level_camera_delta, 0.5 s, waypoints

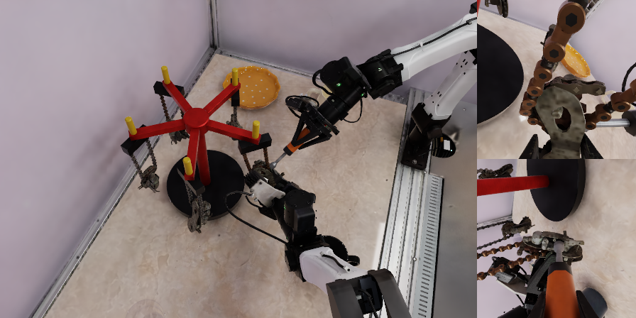R 153 708 516, -67 62 -42, 58 78 23, 24. L 82 768 448, -28 27 92, 67 -63 39, 36. Camera 885, 0 83 55, 100 0 0

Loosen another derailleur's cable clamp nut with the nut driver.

R501502501575432545476 L502499501501501501465
